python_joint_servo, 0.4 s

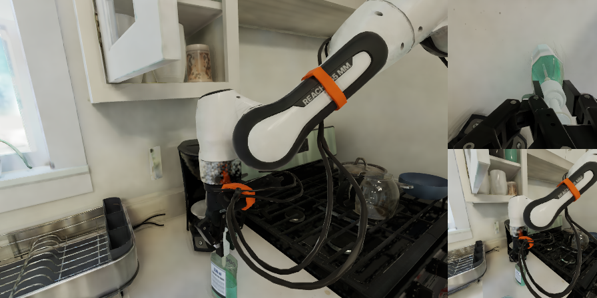R joints 34 25 14 -105 -9 128 44, 441 467 132, -1 -1 -100, -14 99 -1, 28. Camera 60 682 465, 84 -49 -23, -51 -86 -4
arm.servo_j([0.589, 0.432, 0.249, -1.826, -0.158, 2.242, 0.776])
arm.gripper.move(0.028)

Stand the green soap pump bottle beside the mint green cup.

arm.servo_j([0.594, 0.464, 0.246, -1.793, -0.158, 2.247, 0.777])
arm.gripper.move(0.000)
